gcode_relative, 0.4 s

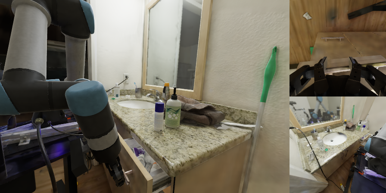R 577 30 -86, -8 35 -93, -93 31 20, 50. Camera 846 -189 217, -61 78 -15, 79 62 4

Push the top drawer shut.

G91 G1 X8.7 Y21.5 Z-1.3 A4.2 B-1.8 C0.1 S49.7
